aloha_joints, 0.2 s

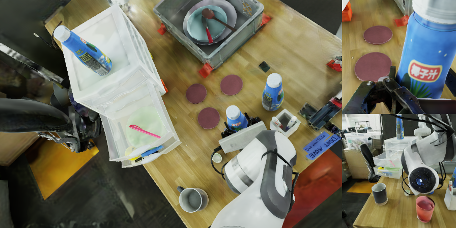R joints -36 42 21 -109 109 149 26, 704 -110 101, 77 40 -49, 46 -89 -1, 67. Camera 467 -203 979, 26 35 -90, 11 -94 -33
[-0.634, 0.731, 0.370, -1.897, 1.896, 2.600, 0.457, 0.80]

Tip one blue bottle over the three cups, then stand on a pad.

[-0.635, 0.720, 0.371, -1.907, 1.892, 2.602, 0.453, 0.32]
